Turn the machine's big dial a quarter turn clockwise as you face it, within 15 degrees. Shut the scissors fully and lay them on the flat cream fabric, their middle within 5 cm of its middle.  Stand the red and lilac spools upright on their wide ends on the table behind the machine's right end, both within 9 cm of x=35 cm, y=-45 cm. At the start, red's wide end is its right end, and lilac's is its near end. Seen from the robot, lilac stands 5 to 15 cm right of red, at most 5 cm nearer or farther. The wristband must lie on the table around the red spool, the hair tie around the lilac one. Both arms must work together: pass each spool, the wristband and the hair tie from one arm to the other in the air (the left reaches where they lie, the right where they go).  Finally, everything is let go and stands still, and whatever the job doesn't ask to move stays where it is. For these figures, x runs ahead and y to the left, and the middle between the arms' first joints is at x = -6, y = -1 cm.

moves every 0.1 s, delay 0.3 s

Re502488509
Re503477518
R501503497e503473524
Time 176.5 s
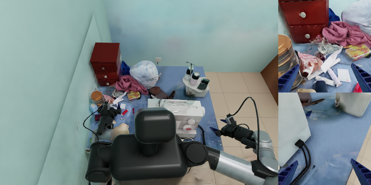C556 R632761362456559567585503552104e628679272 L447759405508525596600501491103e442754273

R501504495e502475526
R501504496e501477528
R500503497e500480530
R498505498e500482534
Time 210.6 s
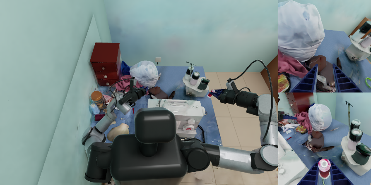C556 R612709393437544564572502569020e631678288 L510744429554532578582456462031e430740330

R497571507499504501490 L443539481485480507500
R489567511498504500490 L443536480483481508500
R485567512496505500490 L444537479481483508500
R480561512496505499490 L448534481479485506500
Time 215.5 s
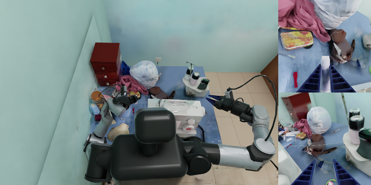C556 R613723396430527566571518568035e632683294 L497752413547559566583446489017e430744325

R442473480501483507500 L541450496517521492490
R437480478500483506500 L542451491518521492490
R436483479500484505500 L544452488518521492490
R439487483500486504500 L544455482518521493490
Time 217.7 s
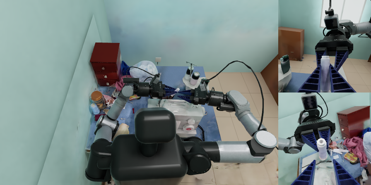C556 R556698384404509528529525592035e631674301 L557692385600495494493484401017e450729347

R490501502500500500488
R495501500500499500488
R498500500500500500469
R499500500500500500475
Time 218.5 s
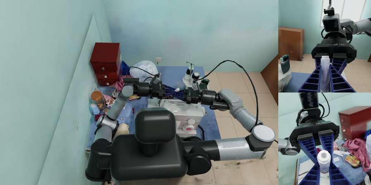C556 R547699385404510527528523593017e630671305 L557693385600495494493484401017e450729347

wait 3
L500500500500500500516
L500500500500500500516
L488500501500500500513
L477501502e477498499
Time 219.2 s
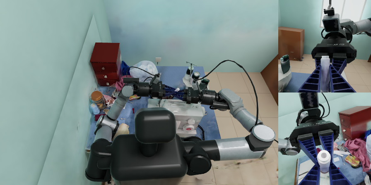C556 R547699385404510527528523593017e630671305 L557692385600495494493484401017e450729347

R512501501500502498490 L464502505e469499496
R524500503500503495490 L459504504
R544498507501507492490 L464502503
R558498508502510489490 L472500503
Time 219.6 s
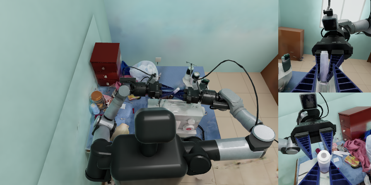C556 R548699386404510527529523593017e630671304 L550693385600495494493484402031e445729347

R568498508502514489490 L486500501
R570499507502516489490 L495500502
R570505506502517489490
R569511505503518490490
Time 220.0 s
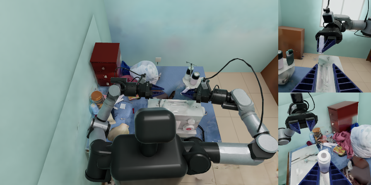C556 R567699388410522538542518589017e632676297 L537694386600495494493484402031e437729345

R566523504502518491490
R563532504501517493490e497501481
R552545504500515494490e497502487
R545557504498514496490
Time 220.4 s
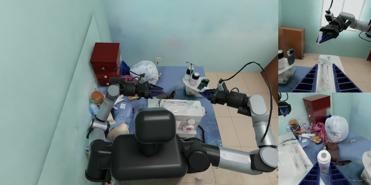C556 R595703391426533559564507577017e632680287 L536694386600495494494484401031e436729344

R534565504497512497490
R527566507497510498490
R520569507496509498490
R518570508496509498490
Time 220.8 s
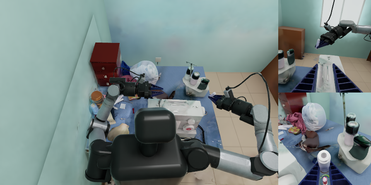C556 R615722393443538573579500562017e631683282 L536694386600495494494484401031e436729344

R513570508495508498490e502519518
R511571508494507498490e501522521
R508567505493506497490
R506563504494505497490
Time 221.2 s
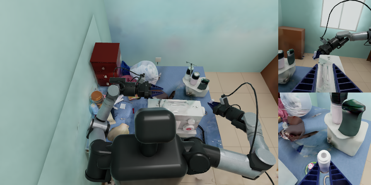C556 R624749397455543578586499551017e631691286 L536694386600495494494484401031e436729344

R503546503496503498490
R501533502497503499490
R501515502
R499506500
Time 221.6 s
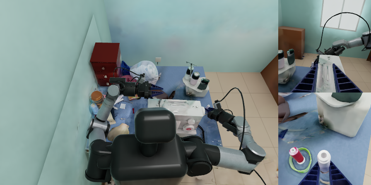C556 R627775399463551577590500544017e631701293 L536694386600495494494484401031e436729344

hold
hold
hold
R500510498
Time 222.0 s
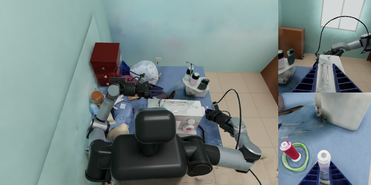C556 R628781400465553577591500542017e630705295 L536694386600495494494484401031e436729344

R500519498499500500490
R499520498
R499515500
R499509500
R499505500
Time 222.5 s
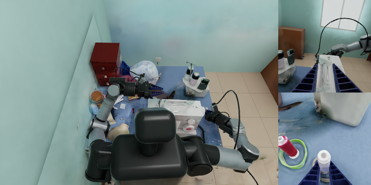C556 R628786400465554577591500541017e629708295 L536694386600495494494484401031e436729344

hold
hold
R499501499500499500520
R499501499500499500520
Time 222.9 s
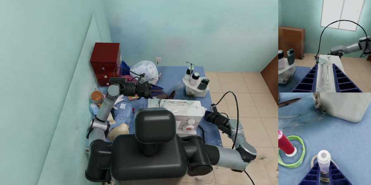C556 R628789400465554577591500541017e628711296 L536694386600495494494484401031e436729344

R504496490499500500516
R508492480
R511490477
R510491479
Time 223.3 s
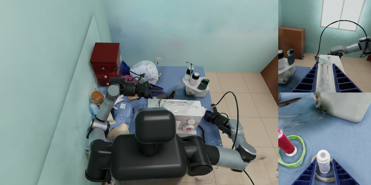C556 R628789399465554576591500542035e628710296 L536694386600495494493484401031e436729344

R506494488
R503497497
R500498501
hold
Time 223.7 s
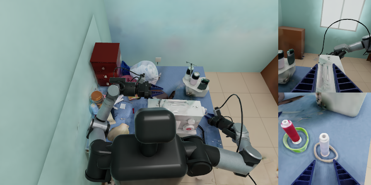C556 R632786391465555576591500542035e629707290 L536694386600495494493484401031e436729344

R500498501
R500498501
hold
hold
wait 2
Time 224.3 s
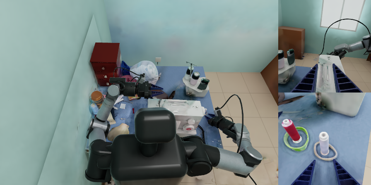C556 R632786390465555576591500542035e629706289 L536694386600495494493484401031e436729344

R499494488500496499500
R497488476499493499500
R490484458498488498500
R481481446498483497500
R472486439497481497500
R464490439497480497500
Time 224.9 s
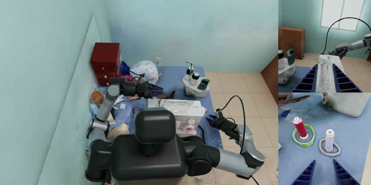C556 R630782384460555573587499549035e630702286 L536694386600495494493484401031e436729344

R458496438497479496500
R456498440498479496500
R453499442498478496500
R452500445498478496500e493474486
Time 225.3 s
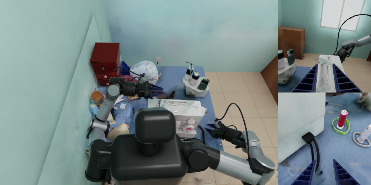C556 R618777360444560557570497571035e629691275 L536694386600495494493484401031e436729344

R452504460499478494500
R453509472500478491500
R464509489502482491500
R476510498502486492500
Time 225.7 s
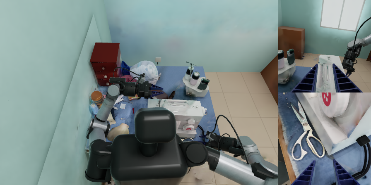C556 R600777337433565536544495590035e626681269 L536694386600495494493484401031e436729344

R489507501501493496500
R495502499
hold
hold
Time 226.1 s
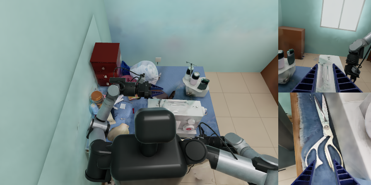C556 R587780333435573522520489597035e627676273 L536694386600495494493484401031e436729344

hold
R496508502499501496500
R491516504499501493500
R487517501499500495500
R489517500498500496500
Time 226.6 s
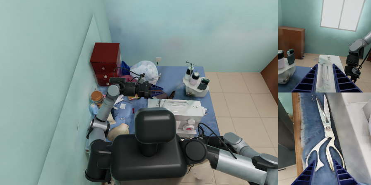C556 R587781333436574522520489597035e628676275 L536694386600495494493484401031e436729344

R493515501
R494513501
R498508500
R500503500
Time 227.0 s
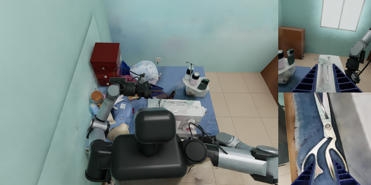C556 R583788334442578521520489597035e630675282 L536694386600495494493484401031e436729344

R501501497499499500500
R500501496497497501500
R500501495496495501495
R501502495496495500495
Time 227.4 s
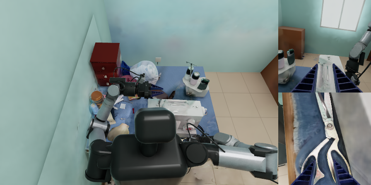C556 R582791334442579520520489597035e631676286 L536694386600495494493484401031e436729344

R501502495496494500493
R501501495496494500500
R502501497498497500470
R502501498499499500472
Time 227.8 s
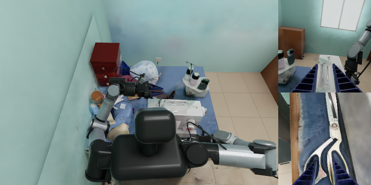C556 R582791333440579512513495599031e631676289 L536694386600495494493484401031e436729344

R499499492499503500482
R497496486500507500482
R493496479500511500481
R491497477500512500490
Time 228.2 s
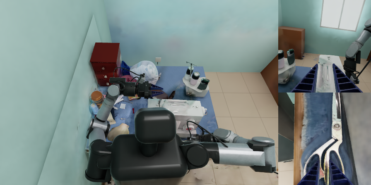C556 R582791332439579508510497599019e631676291 L536694386600495494493484401031e436729344

R491500480500510501490
R492502485500508501490
R495502492500504500514
R497500496499501500508
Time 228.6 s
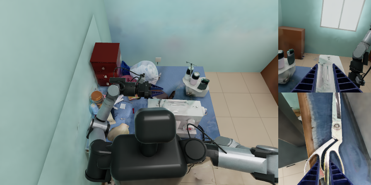C556 R580790324441579517524497597019e630673282 L536694386600495494493484401031e436729344

R498491501500500501506
R497482503501500502500
R489483513503501508511
R482488523505501513511
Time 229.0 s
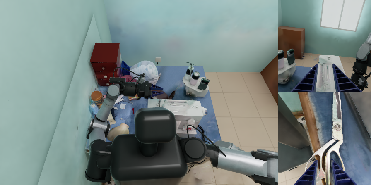C556 R579790321442579520529498596028e629674278 L536694386600495494493484401031e436729344

R483494524505500512506e504525499
R486497519504500510500e504522502
R493499509502500505500
R498500503
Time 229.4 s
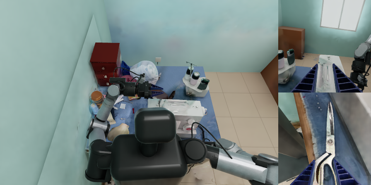C556 R573784327432570523530497595037e628676274 L536694386600495494493484401031e436729344

hold
hold
R495506502498501499500
R489512505497502499500
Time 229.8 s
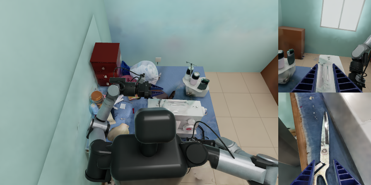C556 R571783330428565525530497595037e629681275 L536694386600495494493484401031e436729344

R487513504497500499500
R489513503498500499500
R493512502
R495511501
R499507501
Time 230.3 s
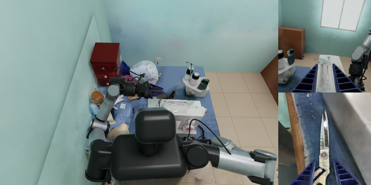C556 R567788332430567524532500595037e630683280 L536694386600495494493484401031e436729344

R500502501
R500501500500500500462
R500501500500500500462
R500493498499500500477
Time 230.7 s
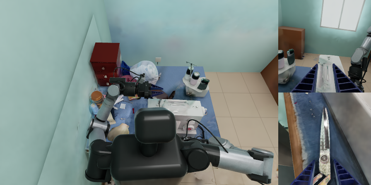C556 R565791333429567524532500595037e631686282 L536694386600495494493484401031e436729344

R501485496499500500480
R499481497500500500480
R498482497501500500480
R498489498
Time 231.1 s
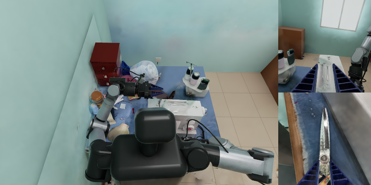C556 R566790332430567523532500595020e631684282 L536694386600495494493484401031e436729344

R499496500
hold
hold
hold
